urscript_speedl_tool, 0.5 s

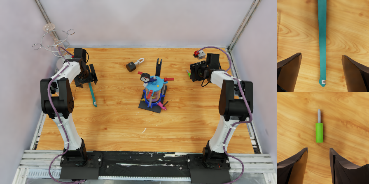R 316 910 637, -23 71 67, 94 0 33, 39. L -309 906 587, -10 93 34, 94 -2 33, 69. Camera 962, -2 86 50, 100 2 0

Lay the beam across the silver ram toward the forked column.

speedl(in_tool([0.001, -0.001, 0.000, 0.01, 0.00, 0.00]), a=5) # right
rq_move(148) # right
speedl(in_tool([0.026, 0.012, 0.016, -0.04, 0.06, -0.02]), a=5) # left
rq_move(66) # left
